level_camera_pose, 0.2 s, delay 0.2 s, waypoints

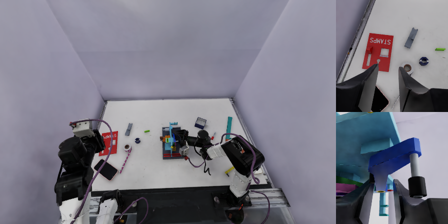R 37 747 403, -98 8 20, -1 -95 32, 30. L -329 556 282, -23 37 90, 97 0 25, 32. Camera 878, 0 79 62, 100 0 0
R509687351402508520499405532030 L418639321477537590597500525032

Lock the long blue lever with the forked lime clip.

R519686349402508520499405532029 L418639321477538590597500525033
